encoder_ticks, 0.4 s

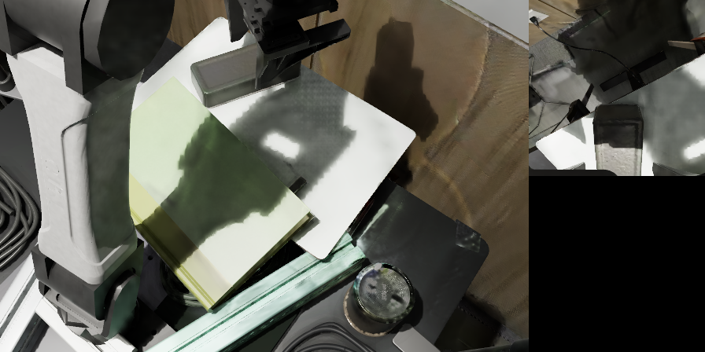R joints 9 110 87 -68 0 35, 313 74 85, -2 0 -100, -45 -89 1, 74. Camera 4 -207 586, 36 29 -89, 64 -77 1
2146,3304,3038,1278,2046,2448,74

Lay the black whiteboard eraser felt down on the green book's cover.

2146,3312,3007,1316,2046,2447,74
